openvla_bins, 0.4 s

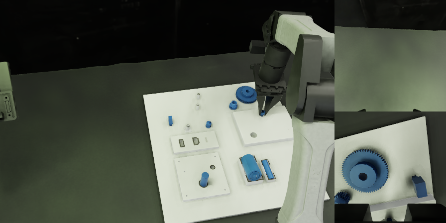R 255 -1 876, -2 62 78, 100 7 -3, 10. L -331 10 625, -16 -8 98, 98 -15 15, 73. Camera 714, 2 -63 -78

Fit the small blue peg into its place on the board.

128 128 127 126 128 128 0 128 128 128 128 128 128 252
